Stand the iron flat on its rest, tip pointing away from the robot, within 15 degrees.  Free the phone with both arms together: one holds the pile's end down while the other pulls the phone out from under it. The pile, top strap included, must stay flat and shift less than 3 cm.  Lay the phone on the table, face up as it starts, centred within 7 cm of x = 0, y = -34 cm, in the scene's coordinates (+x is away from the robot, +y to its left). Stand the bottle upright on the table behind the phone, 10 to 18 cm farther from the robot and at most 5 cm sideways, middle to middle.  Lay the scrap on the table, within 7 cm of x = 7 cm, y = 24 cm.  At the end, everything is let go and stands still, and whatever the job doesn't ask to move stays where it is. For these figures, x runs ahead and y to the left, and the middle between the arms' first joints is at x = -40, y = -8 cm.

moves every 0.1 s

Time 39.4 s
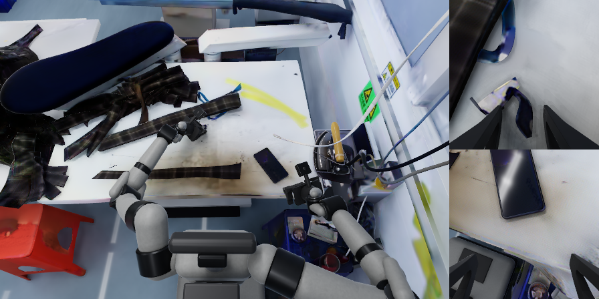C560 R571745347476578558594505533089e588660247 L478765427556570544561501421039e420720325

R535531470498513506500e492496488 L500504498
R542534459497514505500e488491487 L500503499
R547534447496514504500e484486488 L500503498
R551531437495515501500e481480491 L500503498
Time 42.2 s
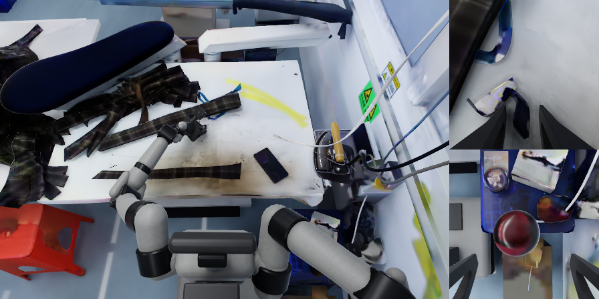C560 R607768279501590544600500499089e577644253 L479765426557570544560501420031e420720325

R494529504 L498500500500499501489
R496533507 L498499500500500500489
R495531507 L498499500499500500494
R495530513 L499499500500500500490
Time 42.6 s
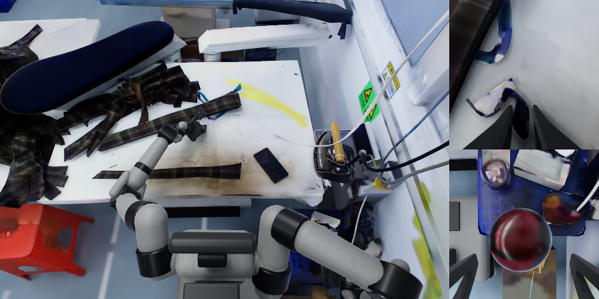C560 R606780280501589545600500500089e587653258 L479765426556570544560501420016e420720325

R498530515e525529529 L498499501500500500490
R497522512e519522526
R496517507 L499499501500500500488
R500515503 L499499501500500500488
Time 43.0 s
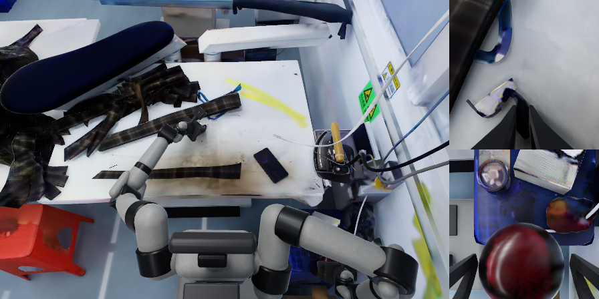C560 R606788284500589545600500500089e594661266 L479765426556570543561501420012e420720325

R500510505500500500460 L499493501500500500489
R498504504500500501460 L499488500
R500500502500501500460 L500487499
R501500502500501500460 L502489499
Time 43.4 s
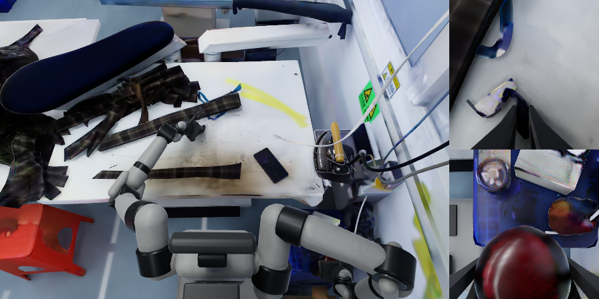C560 R605790285499589545600501500069e595663267 L478765425555572543561500421012e419719325

R501500502501501500460 L503488501
R501500502501501500460e502502506 L503488501
L503488500
L503488500
